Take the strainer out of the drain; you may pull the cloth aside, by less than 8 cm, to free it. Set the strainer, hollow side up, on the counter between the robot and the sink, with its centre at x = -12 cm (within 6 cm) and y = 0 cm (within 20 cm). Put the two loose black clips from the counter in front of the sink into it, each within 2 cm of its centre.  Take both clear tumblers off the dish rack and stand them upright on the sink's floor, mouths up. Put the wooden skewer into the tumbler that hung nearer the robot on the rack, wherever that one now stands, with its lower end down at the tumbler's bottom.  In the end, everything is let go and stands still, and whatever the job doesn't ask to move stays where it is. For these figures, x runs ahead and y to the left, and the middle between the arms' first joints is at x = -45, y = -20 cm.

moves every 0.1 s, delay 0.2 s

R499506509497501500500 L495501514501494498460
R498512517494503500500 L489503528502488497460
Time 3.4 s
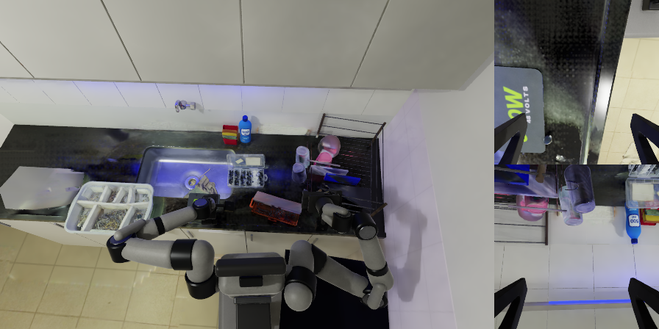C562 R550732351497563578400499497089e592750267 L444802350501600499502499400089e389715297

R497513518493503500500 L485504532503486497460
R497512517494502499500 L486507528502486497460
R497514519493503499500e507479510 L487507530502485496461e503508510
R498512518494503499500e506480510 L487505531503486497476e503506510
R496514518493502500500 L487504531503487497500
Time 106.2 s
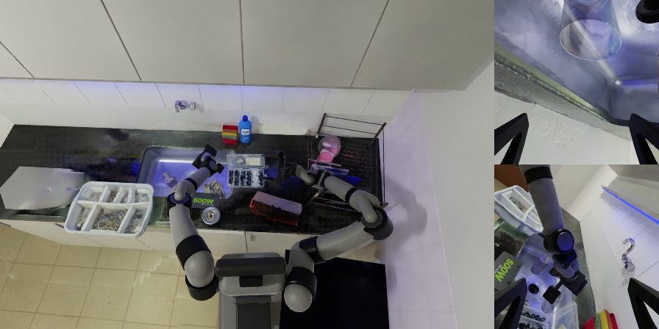C562 R498742382401503513509437577088e587708313 L421810432455575547444517419087e426724334

hold
hold
hold
hold
hold
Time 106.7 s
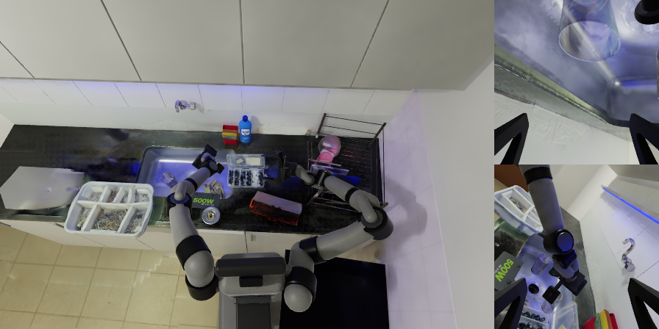C562 R498742382401503513509437577088e587708313 L421810431455576547444517419087e426725334

hold
hold
hold
hold
hold
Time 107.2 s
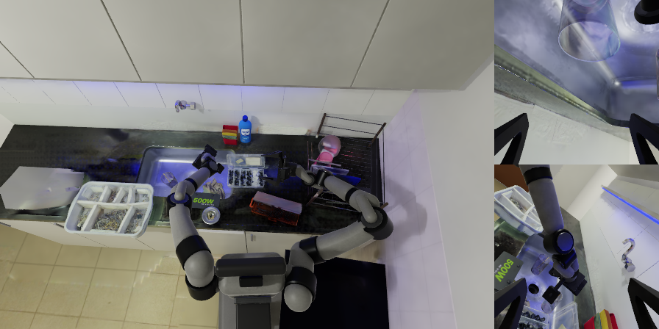C562 R498742382401503513509437577088e587708313 L421810431455576547444517419087e426725334

hold
hold
hold
hold
hold
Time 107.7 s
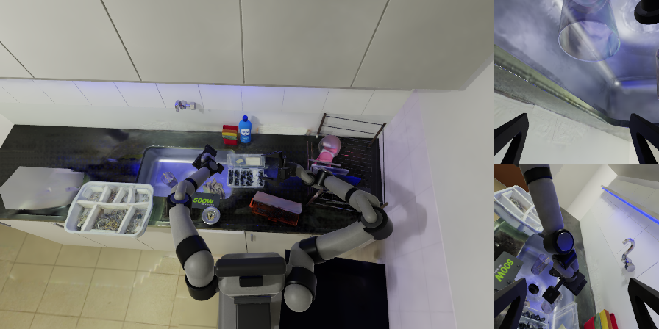C562 R498742382401503513508437577088e587708313 L421810431455576547444517419087e426725334

done
